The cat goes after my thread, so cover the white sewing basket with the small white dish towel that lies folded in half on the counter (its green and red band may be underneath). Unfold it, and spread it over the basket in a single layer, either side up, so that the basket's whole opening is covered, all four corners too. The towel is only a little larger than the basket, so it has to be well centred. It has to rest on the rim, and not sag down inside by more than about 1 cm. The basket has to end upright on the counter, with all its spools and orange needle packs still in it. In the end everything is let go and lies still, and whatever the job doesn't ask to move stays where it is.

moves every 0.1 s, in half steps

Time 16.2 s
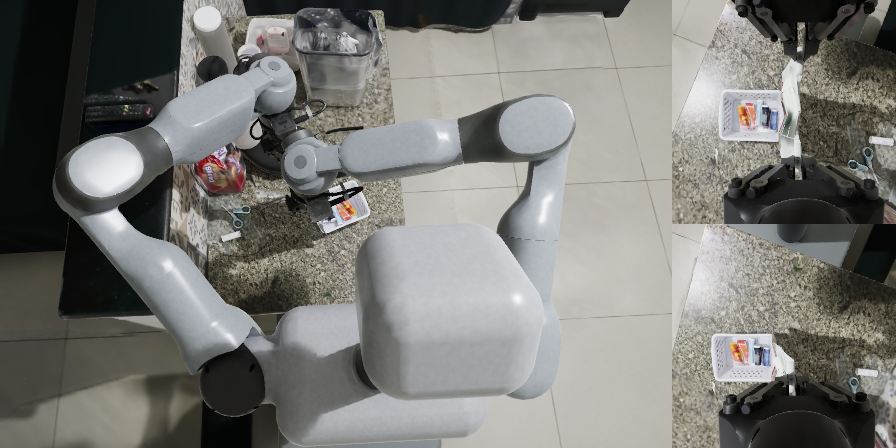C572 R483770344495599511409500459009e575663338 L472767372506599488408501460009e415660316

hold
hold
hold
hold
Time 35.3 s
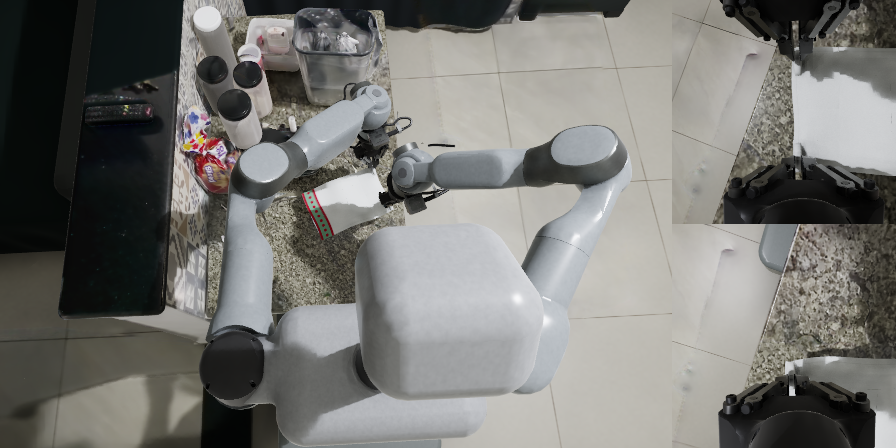C572 R537825367495599512408500462008e610690335 L526822395512599490407507463009e461717339

R485504494 L488506496499500504500
R487506492 L487506494497500506500
R487506492 L487506494
R487504492 L489506494
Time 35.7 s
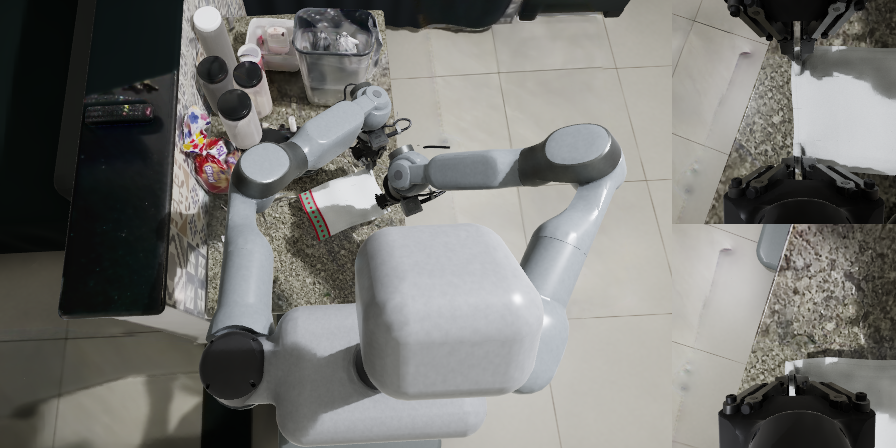C572 R535826366495599512408500462008e608690336 L523822395509599489407504463009e461717339

R491502495 L492504497e502492502
R495502495 L498504498e506492503
R496500497
hold
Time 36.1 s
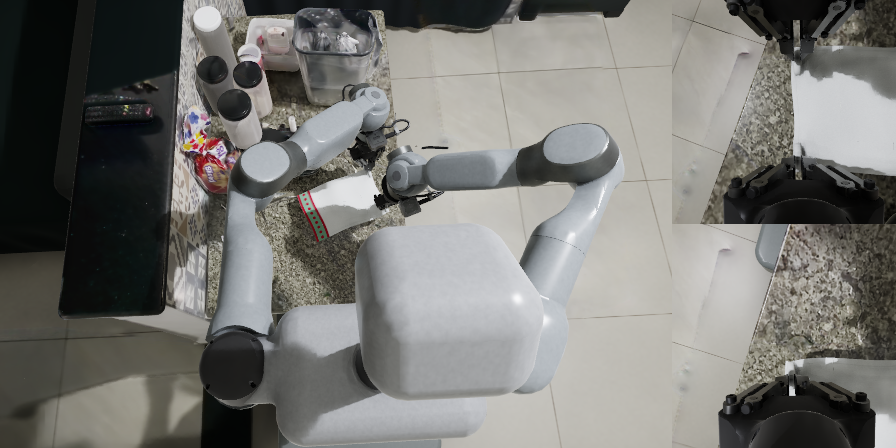C572 R534826366495599512408500461008e607690336 L523823394509599489407504463009e461716340

hold
hold
hold
hold
hold
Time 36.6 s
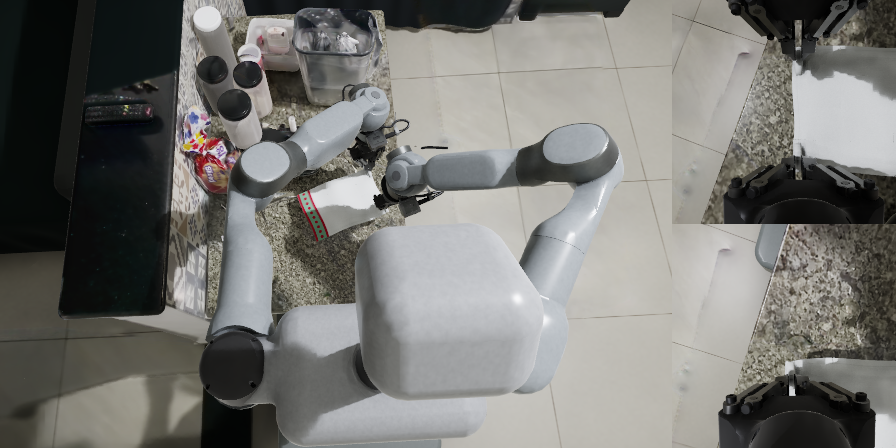C572 R534826366495599512408500461008e607690336 L523823394509599489407504463009e461716340

hold
hold
hold
R492472497 L492472497497500504500
R485444494 L485444494497500508500
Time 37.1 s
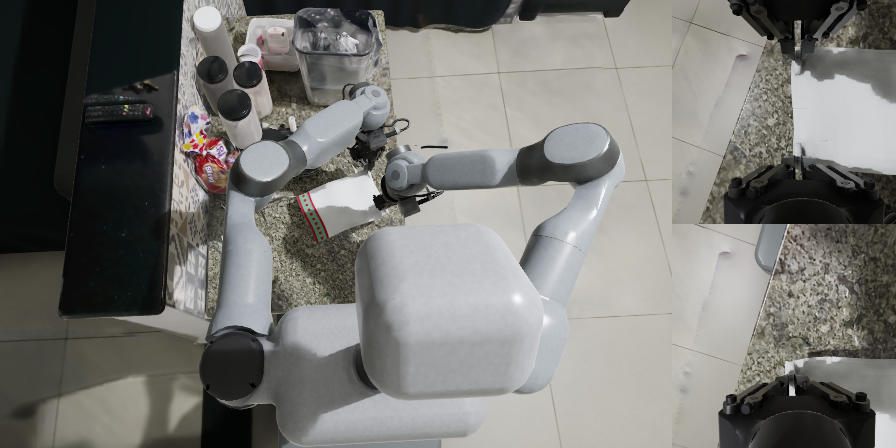C572 R533823365495599511408500462008e607689336 L522820393507599488407502463009e459714340

R465418491 L467418491
R452408483 L452408483
R442416480 L444418478
R442428480 L451432477e432432493
